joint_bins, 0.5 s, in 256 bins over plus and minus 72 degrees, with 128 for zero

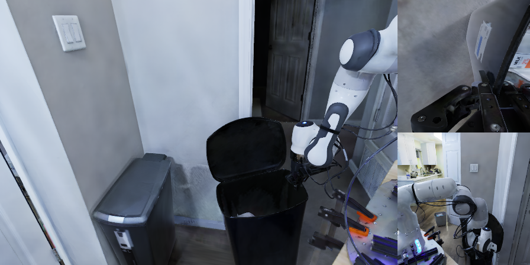R joints -47 78 8 -95 -55 170 35, 439 -293 -266, -1 -3 -100, 43 90 -3, 8. Camera 66 602 491, 69 -57 -44, -66 -75 -8

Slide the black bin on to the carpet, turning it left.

114 135 137 142 129 117 93 1
